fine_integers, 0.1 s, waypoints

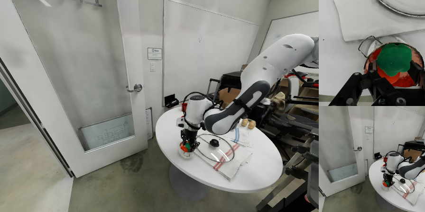R 604 314 57, 0 0 -100, -99 11 0, 51. Camera 345 728 577, 72 -53 -45, -59 -81 1
60388,31448,5653,-20893,23379,6,5102

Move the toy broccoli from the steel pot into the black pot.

59165,30922,8781,-20910,23414,12,1046
